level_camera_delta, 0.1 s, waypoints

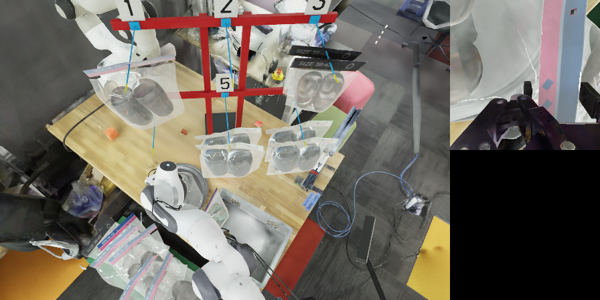R -312 1360 442, -25 93 -26, 10 -24 -96, 56. Camera 1439, 1 86 50, 100 -1 0

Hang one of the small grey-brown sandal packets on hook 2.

R499500500500500501459
